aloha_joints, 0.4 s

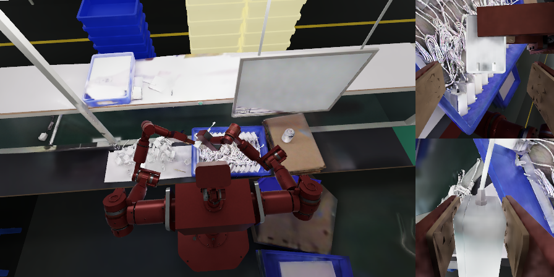R joints 153 -95 -133 -79 42 84 92, 460 45 203, 41 52 -75, -42 -62 -67, 25. L joints 37 94 -70 -75 -67 99 -18, 443 104 226, -11 -79 -61, -44 -51 74, 58. Camera -169 23 1401, 47 -2 -88, -7 -100 -1
[0.643, 1.642, -1.215, -1.313, -1.173, 1.728, -0.308, 0.78, 2.675, -1.650, -2.325, -1.384, 0.739, 1.467, 1.601, 0.34]

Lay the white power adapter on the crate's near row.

[0.641, 1.639, -1.218, -1.315, -1.175, 1.731, -0.309, 0.78, 2.673, -1.643, -2.324, -1.391, 0.745, 1.480, 1.602, 0.00]
